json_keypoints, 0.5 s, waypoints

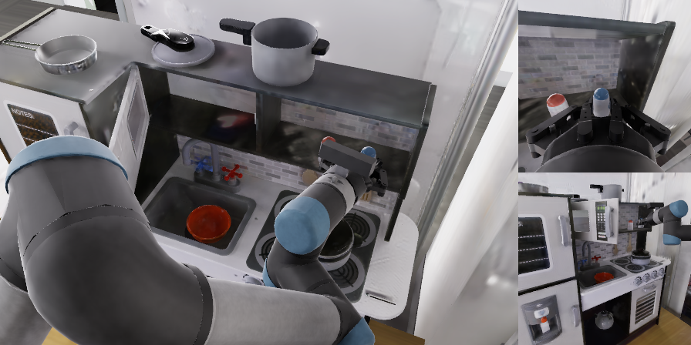R 745 -330 243, 93 -22 -28, -23 -97 -1, 31. Camera 66 -355 850, 67 25 -70, 35 -94 0
{"arm": {"points": [633.2, -303.2, 276.4, 751.2, -305.1, 243.1, 739.5, -354.3, 242.8]}}

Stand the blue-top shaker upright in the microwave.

{"arm": {"points": [583.7, -256.2, 321.0, 700.7, -261.6, 293.2, 698.1, -281.7, 293.3]}}
